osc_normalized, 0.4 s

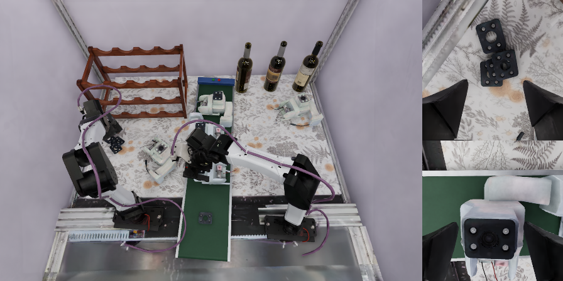R 177 70 131, 3 50 -87, 100 0 4, 87. L 318 493 92, 39 40 -83, 71 -70 -1, 74. Camera -166 -5 987, 48 4 -88, 7 -100 0

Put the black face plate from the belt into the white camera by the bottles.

[-0.042, -0.018, 0.256, -0.003, 0.002, 0.008, -1.00, 0.000, 0.000, 0.000, 0.000, 0.000, 0.000, -0.71]
